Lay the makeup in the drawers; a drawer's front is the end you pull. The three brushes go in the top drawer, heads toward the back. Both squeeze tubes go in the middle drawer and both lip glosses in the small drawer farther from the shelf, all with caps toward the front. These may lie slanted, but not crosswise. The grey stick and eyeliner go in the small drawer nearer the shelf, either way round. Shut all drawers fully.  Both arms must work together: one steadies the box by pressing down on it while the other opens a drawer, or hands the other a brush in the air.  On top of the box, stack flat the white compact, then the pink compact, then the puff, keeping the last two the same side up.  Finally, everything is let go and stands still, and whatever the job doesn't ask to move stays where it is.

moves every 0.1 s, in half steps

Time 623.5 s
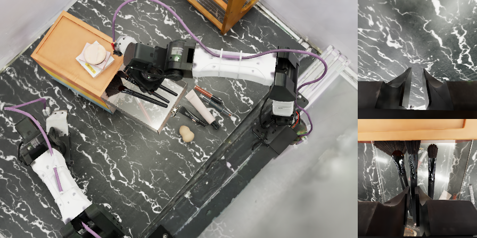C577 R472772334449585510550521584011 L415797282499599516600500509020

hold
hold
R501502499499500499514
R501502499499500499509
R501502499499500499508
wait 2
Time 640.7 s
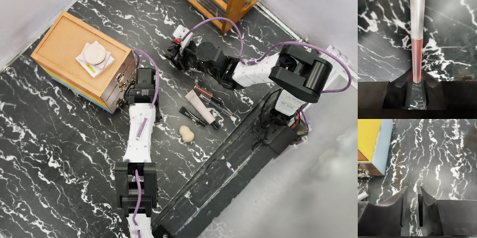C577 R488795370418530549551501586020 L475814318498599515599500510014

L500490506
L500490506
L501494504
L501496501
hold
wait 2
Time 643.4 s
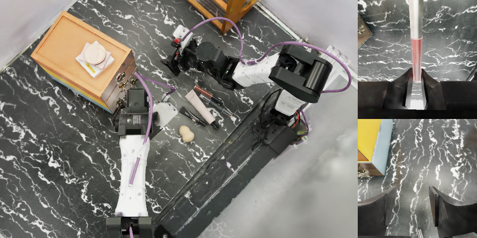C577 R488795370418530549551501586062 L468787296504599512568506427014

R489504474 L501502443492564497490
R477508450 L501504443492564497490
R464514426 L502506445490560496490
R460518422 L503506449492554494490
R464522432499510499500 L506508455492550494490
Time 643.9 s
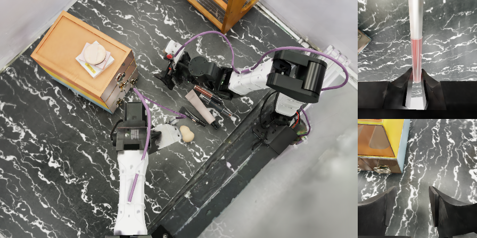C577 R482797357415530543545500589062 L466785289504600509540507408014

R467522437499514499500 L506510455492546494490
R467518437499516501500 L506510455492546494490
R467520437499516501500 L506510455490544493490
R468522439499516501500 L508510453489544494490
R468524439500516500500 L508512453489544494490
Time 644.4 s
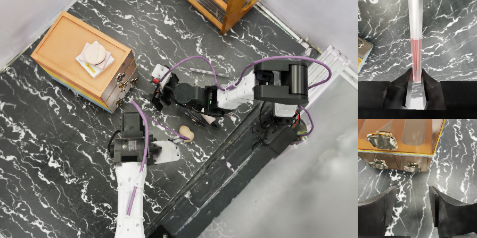C577 R473800341415530543545500589062 L465783284504600508516507402014

R467524440500516500500 L509514452489544494490
R464526440500516500500 L506514449489546494490
R461528443500514500500 L506512449489546494490
R468530453500514497500 L508514451487544496490
R465532473501514496500 L506514446487548496490
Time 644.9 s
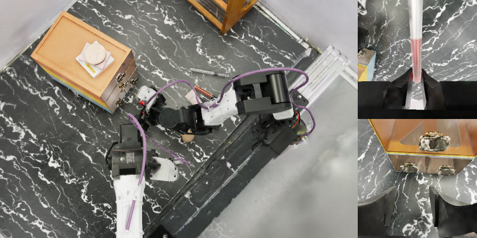C577 R462802327414528544546501589062 L465782278504600506491506401014

R463534491500514494500 L506514443486552497490
R476532504501512493500 L505516451487542496490
R483534517502510490500 L508516462487530496490
R488530525503510489500 L507520473487518496490
R493528527503510489500 L507522479487510496490
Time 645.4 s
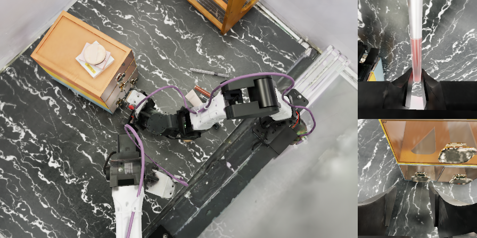C577 R454802325414526545547503588062 L465781274505600504473505404014

R491528528503508489500 L507522479487506496490
R498532530503508486500 L506522477487504496490
R497532528503506486500 L506520480487502496490
R497532523503504486500 L504514487492500494490
R497534520503502486500 L506508494496500496490
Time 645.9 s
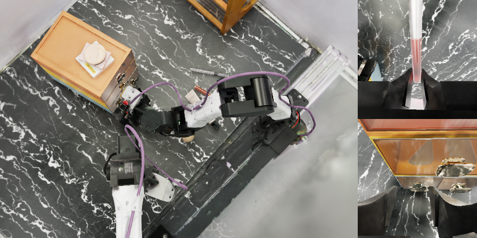C577 R451801328416525547550504587062 L465783272505600500470501405014

R498536518503502486500 L504506499
R496536518503502486500 L506506500
R500534517503502486500 L504504501
R503532514503502486500
R507532513503500486500
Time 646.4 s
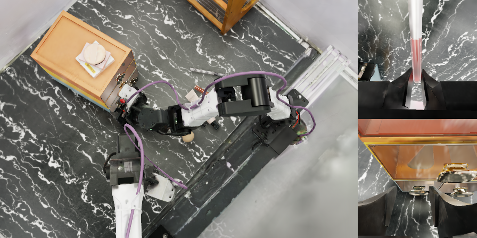C577 R449802329416526548550504587062 L465784271507600499470501404014

R507530513503500486500
R507530513502500487500
R507528513502502487500
R507526513503502489500
R506520511503502492500
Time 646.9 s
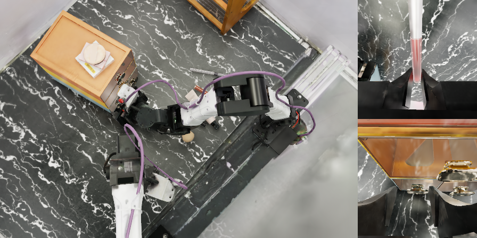C577 R449804330417529547550501587062 L465784271507600498470501404014

R504512507503502494500
R504508504
R503504503
hold
hold
hold
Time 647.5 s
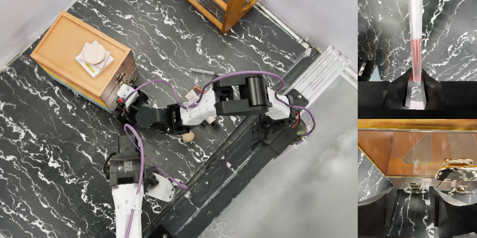C577 R450806331417530548550500587062 L465784271507600498470501404014

R501500499500500500462
R501500499500500500462
R500500500500500500472
R500500497499500501486
R501500499499500501486
R500500497499500501486
R524500488497500497490
R546502475494500494490
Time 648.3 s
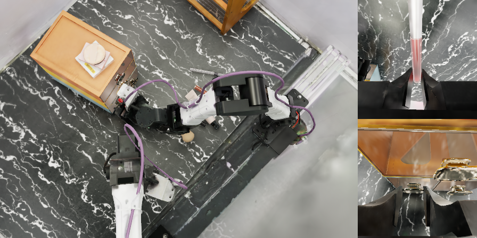C577 R450806331418530548550499586039 L465784272507600499470501404014

R573502465493502490490
R595504454492502486490
R600504450492502486490
R600504450490502484490
R600504450492502486490
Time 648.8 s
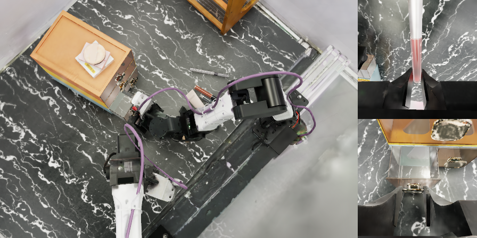C577 R463806323420536547551499586039 L465784272507600499470501404014

R600504450490502484490
R597504450492502486490
R588504456492502486490
R580504461494502489490
R570502468494500489490
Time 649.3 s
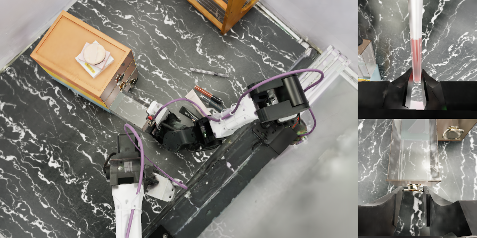C577 R477806315423544546551499586039 L465784272507600499470501404014

R555502477497500491490
R550502479497500491490
R543502481497500494490
R541502482
R540502483
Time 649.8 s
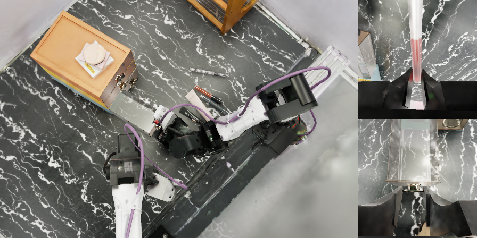C577 R482806312424547546551500586039 L465784272507600499470501404014

R537502483499500496490
R537502483499500493490
R537502483499500493490
R533500488
R527500490
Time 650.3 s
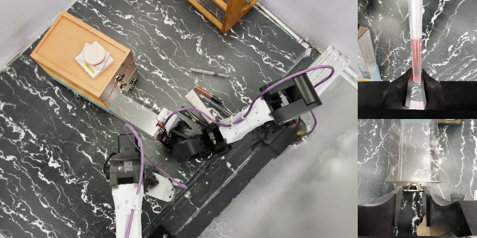C577 R485806310425548545552500586039 L465784272507600499470501404014

R523500495
R518500496
R518500496
R518500496
R517500497
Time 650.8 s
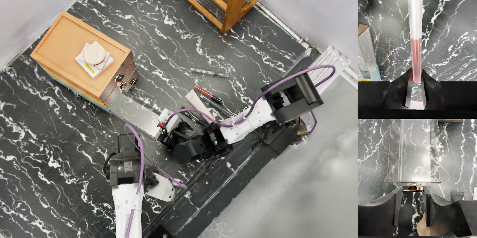C577 R486806309426549545552500586039 L465784272507600499470501404014

R511500500
R508500503
R504500504
R501500504
R501500504
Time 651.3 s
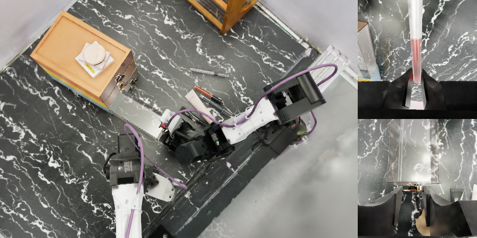C577 R487806308426550545551500586039 L465784272507600499470501404014

R499500504
R499500504
R499500504
R499500504
hold
R499500504
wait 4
R500500503501500501518
R500500503501500501518
R500500503500500500516
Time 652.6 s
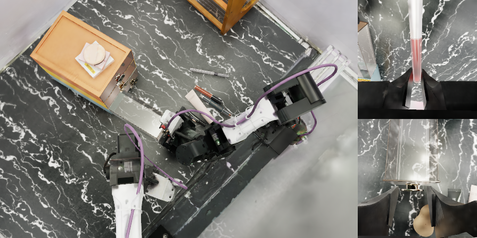C577 R488807309426550545550496587055 L465784272507600499470501404014

R496496499496502504500
R493494496494504506500
R494494494494504506500
R493496496494504506500
R493496496494502506500
R494496497496502504500
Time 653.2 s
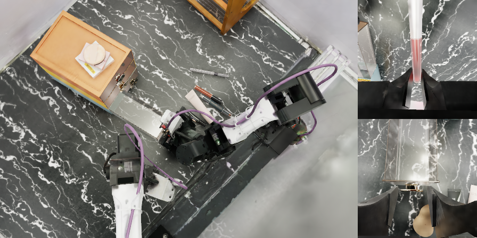C577 R488807309426549545550497586056 L465784272507600499470501404014

R510480490
R528464483
R547442488496502493500
R561430494496500487500
R562436504496502482500
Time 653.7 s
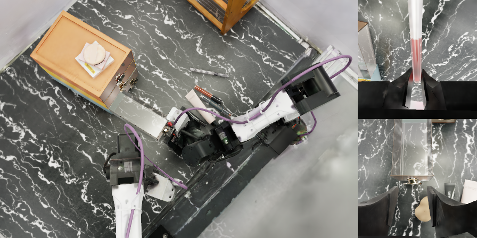C577 R492797308425549544552503585056 L465784272507600499470501404014

R569450522496500476500 L500496520
R576466535495498469500 L498496541503500500490
R582470543493496465500 L498494561
R579476552488496465500 L496490585509500497490
R576484555483494466500 L496486599511500497490
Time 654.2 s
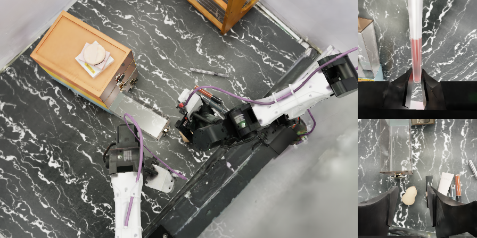C577 R502785316430556544556505582056 L465785279507600498470500404014

R579498555482490464500 L497486609514500497490
R563508533486486469500 L502488585513500496490
R558524530485482470500 L502494585513500496490
R553538535483480472500 L503496586511500494490
R556546549481482471500 L503494603513500493490
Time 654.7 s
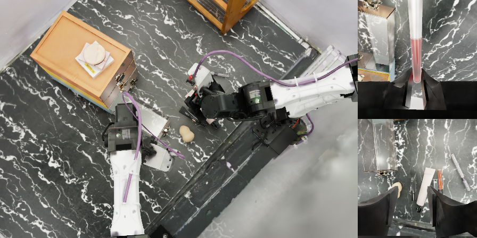C577 R510782329436565540560509579056 L463784294507600503470504405014

R549546536483482474500 L506496586513502493490
R535556522483476477500 L508500585513502493490
R520570514482472481500 L507500588514502492490
R515580530480474486500 L507500605514502492490
R503560520483476491500 L508504585511502492490
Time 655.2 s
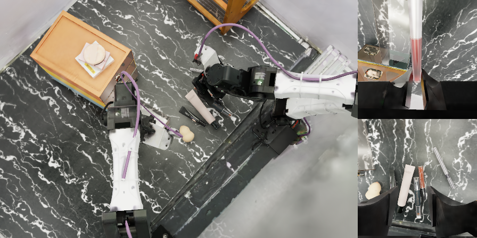C577 R518791342443574536563511577056 L462785309508599508470510405014

R486552511484474498500 L508510582511502492490
R473550507486472503500 L508510585511502492490
R476550510489476503500 L506506584511502492490
R483538503490478501500 L509526567509502492490
R482518487493478504500 L509542541507502493490
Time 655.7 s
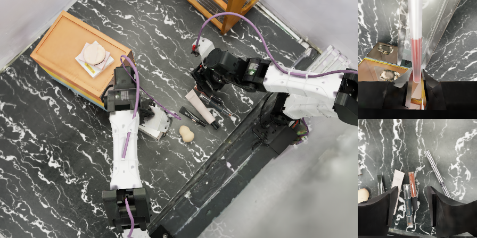C577 R517799348443577530561515578056 L462789321509599511470514405014

R482506479494478506500 L511552526506502494490
R489508480496482501500 L510562521506502494490
R493510482494484500500 L510552518504502493490
R496512482496486499500 L508546520506502494490
R497512483496488499500 L510540521506502494490
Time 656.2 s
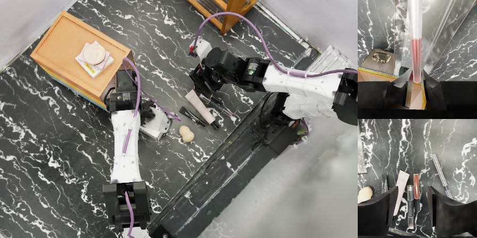C577 R515798346440576526556517581056 L462797322509599512470514406014

R500510489496492499500 L510540518506502494490
R500506492 L510538516503502494490
R499502496 L510532516503502494490
L508528514503502494490
L510528513503502494490
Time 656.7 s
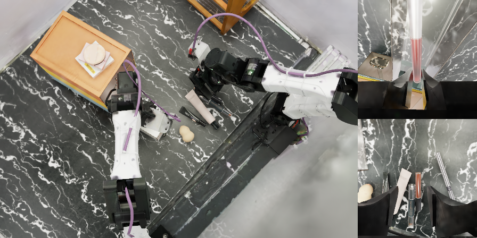C577 R515799345439576522553518583056 L462802323509599513470515406014

L510530510503502494490
L510530510503502494490
L510526510501502493490
L510518510501502493490
L510514510501502493490
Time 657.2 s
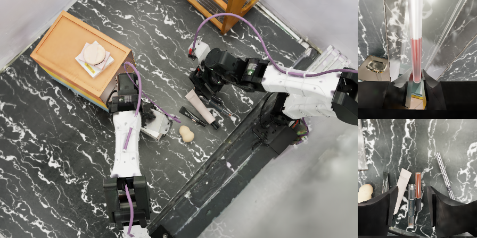C577 R515799345439576522553518583056 L462805323509599513470515406014

L510512510503502494490
L511510509503502494490
L511512509500502494490
L510510507
L506506506
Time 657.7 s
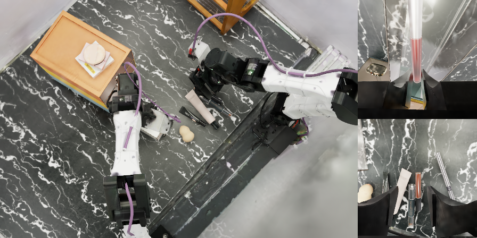C577 R515799345439576522553518583056 L463807323511599512471515406014

L504498507
L501490507
L500488508
L499488507
L500490506
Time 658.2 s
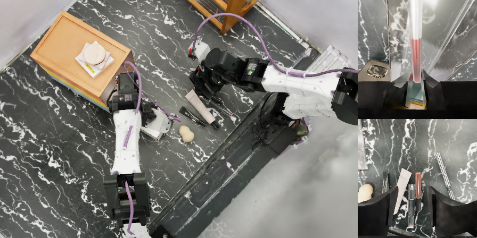C577 R515799345439576522553518583056 L463807324512598513470516406014

L499494501
hold
hold
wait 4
R500506500500500500469
R500512500500500500469
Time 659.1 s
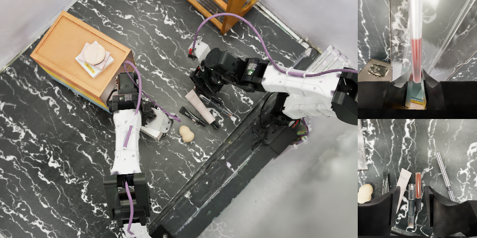C577 R515800345439576522553518583038 L463806324512598513470516406014

R500516500500500500477
R500518500
R499516501
R497512503
R496514501503502503500
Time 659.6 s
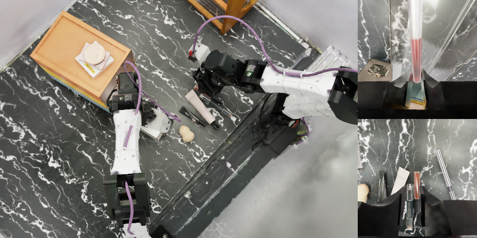C577 R516803345440577522553518583025 L463806324512598513470516406014

R494514503
R494514503
R494514503
R494514503
R494512503
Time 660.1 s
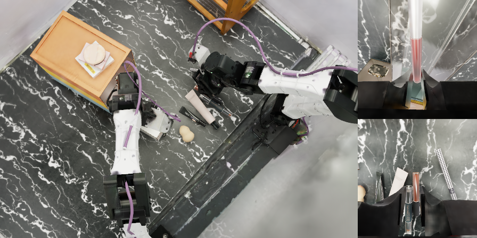C577 R516807344440577522553518583025 L463806324512598513470516406014

R494514503
R494514503
R494514503
R496514504
R494514503
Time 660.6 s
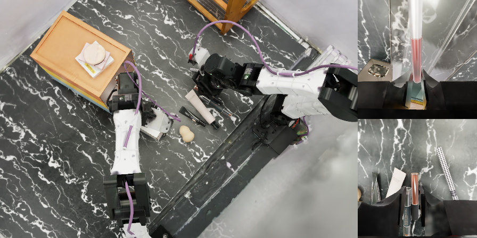C577 R516810344440577522553518583025 L463806324512598513470516406014

R496512504
R496514504
R493514504
R496514504
R496514504
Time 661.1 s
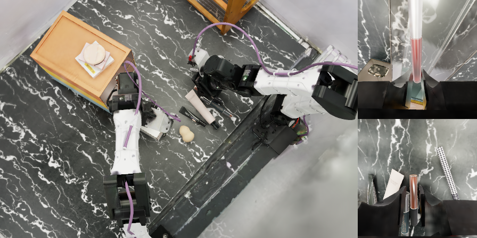C577 R515813345440577522553518583025 L463806324512598513470516406014

R497514503
R500500500500500500500
R500500500500500500500
hold
hold
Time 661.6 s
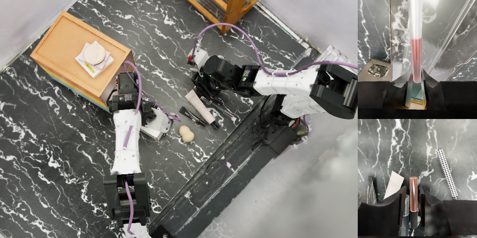C577 R515813345439576522553518583025 L463806324512598513470516406014

R504500499499500499480
R504500499499500499480
R504500499499500499487
R504500499499500499493
R503500500499500499493
R503500500499500499493
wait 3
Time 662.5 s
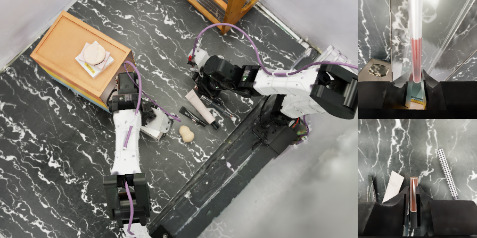C577 R515813345439576522553518583013 L463806324512598513470516406014

hold
hold
hold
L500500500500500500514
L500500500500500500508
L500500500500500500507
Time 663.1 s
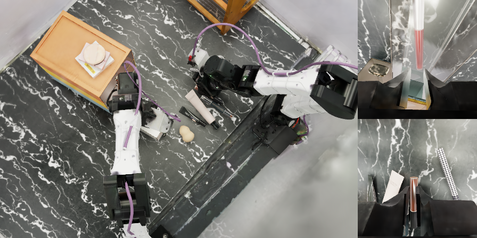C577 R515813345439576522553518583013 L463806324512598513470516406023

hold
L501478499
L500456497
R500478500 L500432497
R500454500501500499490 L500422492
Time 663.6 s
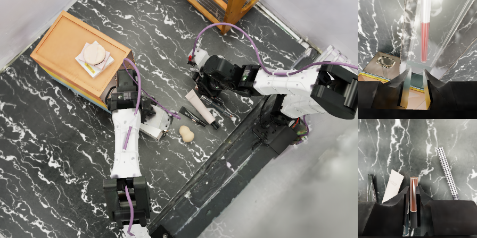C577 R516813344441578521553518583013 L463799326511598517470519407023

R499432501 L505424470
R490412504 L508430451492500500500
R484416501506502503490 L514452422487500501500
R483430494 L518466407487498501500
R480440491506500497490 L522482397487498501500
